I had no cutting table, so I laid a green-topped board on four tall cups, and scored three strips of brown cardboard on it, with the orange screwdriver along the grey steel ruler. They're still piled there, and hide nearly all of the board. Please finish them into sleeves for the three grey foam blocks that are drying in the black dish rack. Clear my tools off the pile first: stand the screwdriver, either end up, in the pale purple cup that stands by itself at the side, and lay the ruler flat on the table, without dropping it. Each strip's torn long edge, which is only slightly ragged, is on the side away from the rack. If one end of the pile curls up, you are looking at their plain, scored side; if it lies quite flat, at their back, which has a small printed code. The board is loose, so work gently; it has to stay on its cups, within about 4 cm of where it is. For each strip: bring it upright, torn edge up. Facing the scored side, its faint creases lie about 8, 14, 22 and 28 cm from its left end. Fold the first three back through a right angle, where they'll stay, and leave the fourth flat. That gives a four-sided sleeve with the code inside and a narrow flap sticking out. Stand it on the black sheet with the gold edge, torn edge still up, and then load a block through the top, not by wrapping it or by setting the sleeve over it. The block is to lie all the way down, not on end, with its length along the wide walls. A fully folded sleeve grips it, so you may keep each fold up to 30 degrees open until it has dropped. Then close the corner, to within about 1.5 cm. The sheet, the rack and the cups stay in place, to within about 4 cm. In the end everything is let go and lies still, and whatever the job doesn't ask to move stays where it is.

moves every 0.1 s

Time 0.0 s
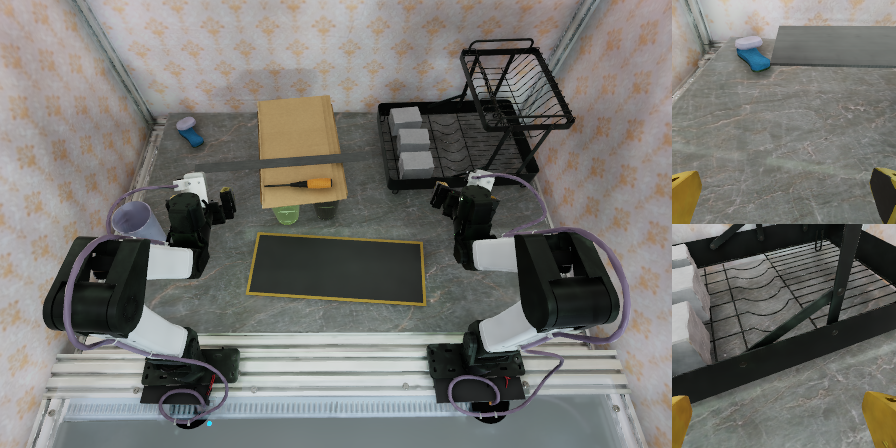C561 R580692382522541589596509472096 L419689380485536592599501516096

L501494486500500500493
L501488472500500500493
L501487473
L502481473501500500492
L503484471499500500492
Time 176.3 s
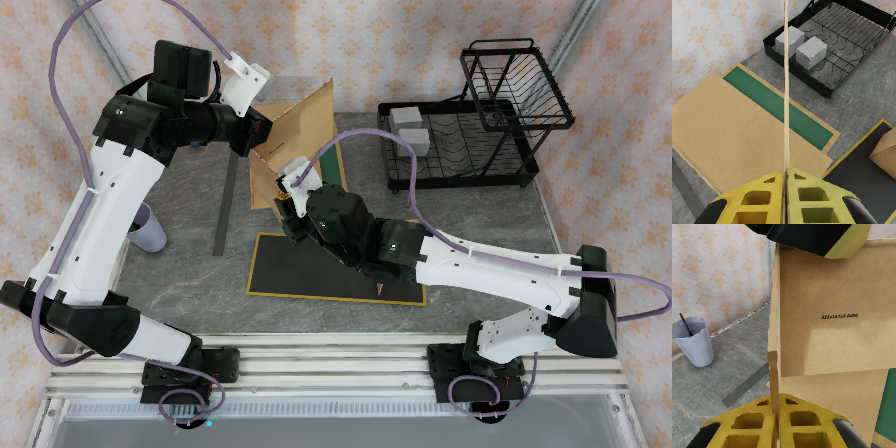C561 R476635342436530571574501567002 L472621369554561558573500431002

R500497501 L500502500
R500498500 L500503499
R500498500 L500503499
R500498500 L499503499
R500498500 L499503499
R500498500 L500503499
R500498501 L499503499
R500498501 L499502499
L500503499
L500502499
L499502499
L499502500
R500498500 L499502500
L499502500
R499498500501500500532 L500502499
R500498500501501500532 L500502499
R499498500499501502521
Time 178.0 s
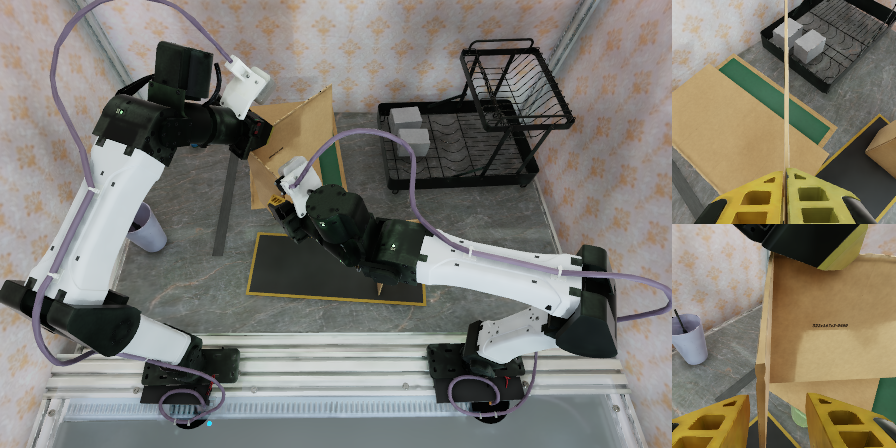C561 R476635342437530572574496567032 L471623367553564555573498432002

R499498499498501503500 L501496504
R498499499497500504500 L501495505504500499498
R498499499497500504500 L501495505504500499498
R510499489498500503515 L501494505504500499498
R521499480498500503515 L501492505504500499498
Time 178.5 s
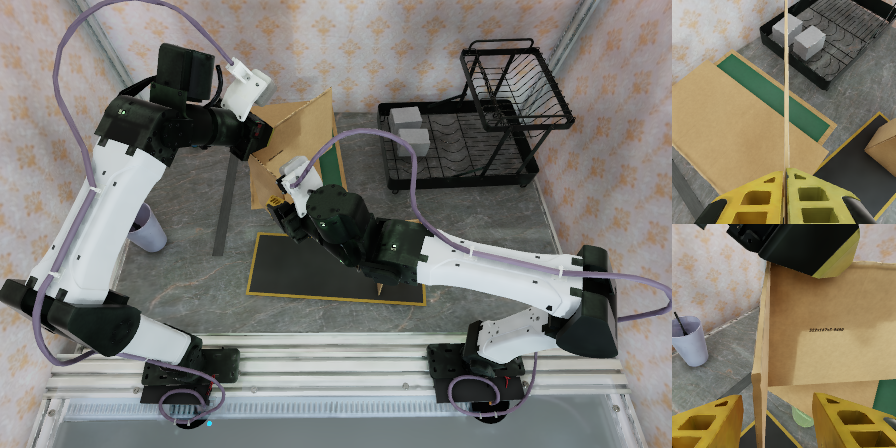C561 R477634341437529572575498567043 L471624367553564555573498432002

R531500472499499502508 L501491504504500499498
R540506484499495500500 L501493503503500499498
R543515499498492497500 L501494502
R542523507498488494500 L500495501
R539526509498484492500 L503497495501505500498
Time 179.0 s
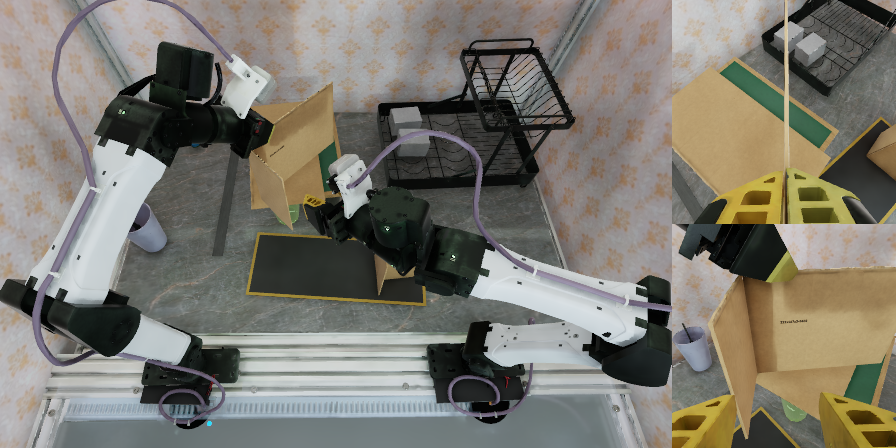C561 R494628340433522571573503568047 L472623368554563556573498432002

R535528504497479491500 L505498490501510500498
R532528501497477491500 L508498485501514500498
R518528494497479492500 L507498486501513500498
R516529491496477493500 L506500483500514500498
R520529493496476493500 L506501480499516500498
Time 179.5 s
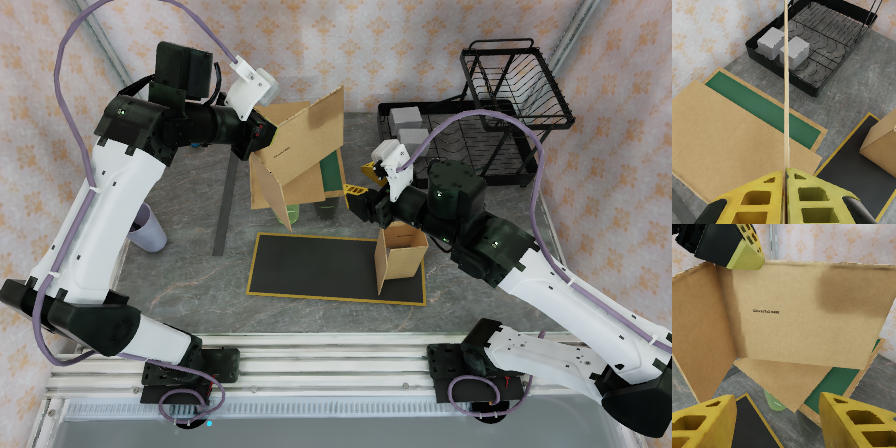C561 R509630346425523562564500577047 L474622366561561551565500424002

R531528499496476494500 L507501477498518501498
R520524492496479495500 L505502479497514501498
R516523486495475496500 L506502478497515501498
R518522487495474497500 L507505478497516501498
R530521496495475497500 L508506476496518501498
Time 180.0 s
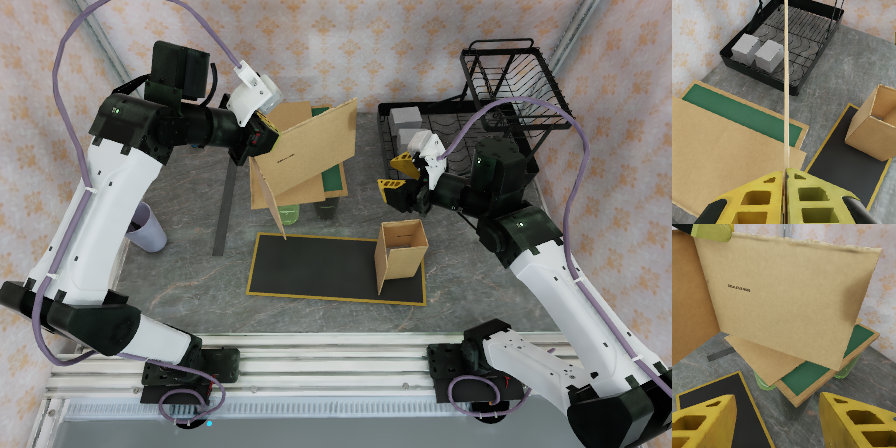C561 R524633351418527551553497585047 L477621361568560542552501414002

R519516493495478498500 L506506480496515501498
R515511491495473500505 L507506477496518501498
R517509492496470502505 L509507472496521501498
R511508499495469502500 L511507468495525501498
R498511496494467504500 L512507465495527501498
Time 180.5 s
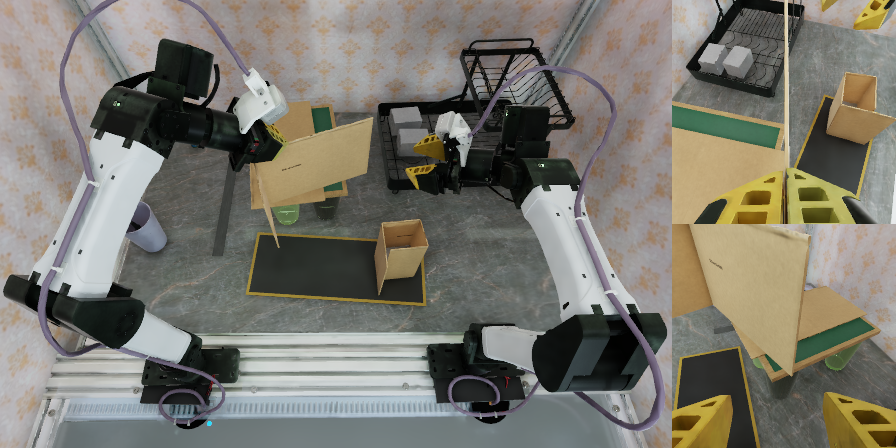C561 R534636360411532533533494594052 L480621356575560528533503406002

R481509488493466505500 L509507470494521500498
R475504486493468506500 L505507475494515500498
R473502480492474507500 L502506480494509500498
R475501475490479507500 L501504484494507500498
R484500474489486507500 L501504487494505500498
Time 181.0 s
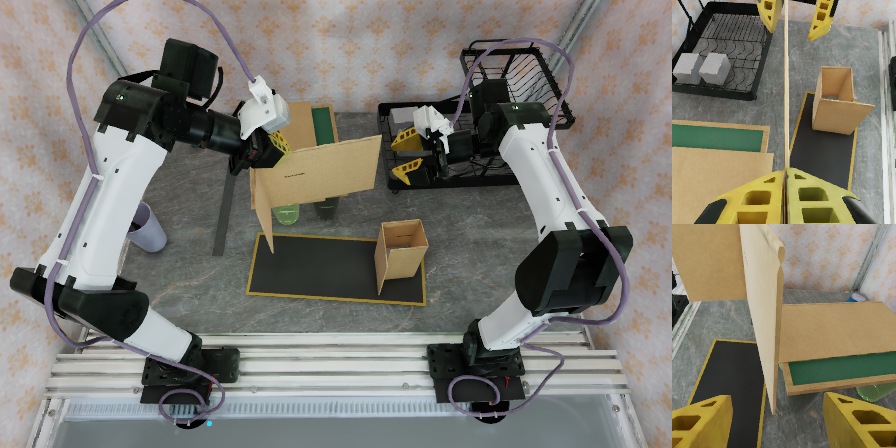C561 R526638361406535504501491600052 L481622352577561519521503402002

R486498479489489507500 L501504488494504500498
R487499483488491507500 L501505489494503500498
R486500485487491506500 L500504492495502500498
R489500487487493506500 L500503495497501500498
R490499487487494506500 L500501498
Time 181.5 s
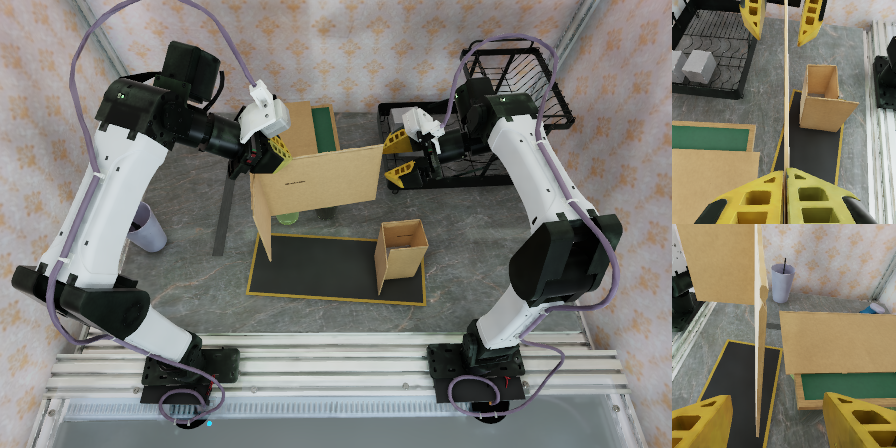C561 R522638359406535496492490599052 L482623349578561513518498402002

R490499487487494506500
R488499487487493506500
R488500488487493506500
R490500488486494506500
R493499488486495506500
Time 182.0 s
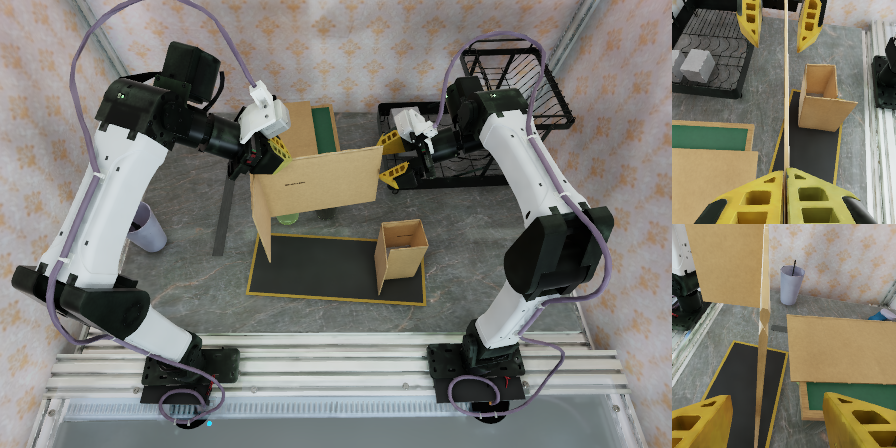C561 R519638358407535491487490599052 L482623349578561513518498402002

R495498489486497506500
R497498489486498506500
R497498490486498506500
R497498490486498506500
R497498490486498506500
